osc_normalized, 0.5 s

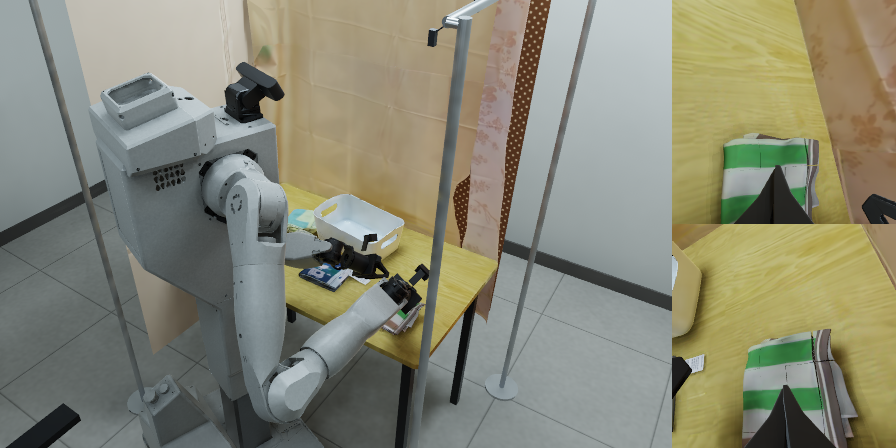R 442 -279 128, 66 40 -64, 15 -90 -41, 0. L 453 -168 126, 76 -34 -55, 7 -81 59, 0. Camera -523 -1246 1307, 48 67 -56, 81 -59 0

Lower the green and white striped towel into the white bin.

[0.002, -0.110, -0.184, -0.011, -0.005, -0.011, 0.33, -0.074, -0.051, -0.197, -0.085, 0.095, -0.005, 0.20]
